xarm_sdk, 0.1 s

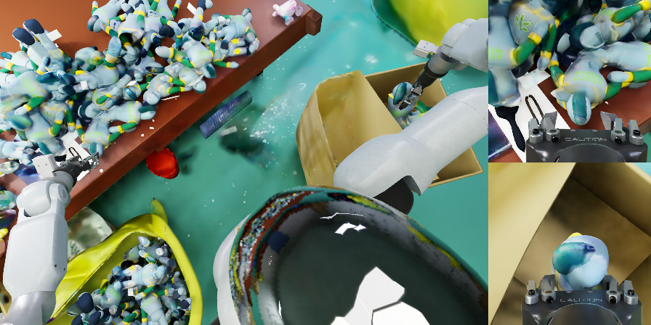R 17 -771 348, -8 9 -99, 10 -99 -10, 64. L 711 200 348, 56 -37 -74, -56 -83 -1, 67. Camera 99 20 1233, 20 -21 -96, -71 -70 0
right.set_servo_cartesian([16.9, -770.8, 348.5, -174.5, 3.9, 6.4])
right.set_gripper_position(539)
left.set_servo_cartesian([710.8, 199.6, 348.0, -179.2, -42.6, -34.8])
left.set_gripper_position(564)

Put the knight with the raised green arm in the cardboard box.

right.set_servo_cartesian([17.2, -771.1, 348.3, -174.4, 3.9, 6.5])
right.set_gripper_position(850)
left.set_servo_cartesian([710.7, 199.6, 347.9, -179.1, -42.6, -34.8])
left.set_gripper_position(569)
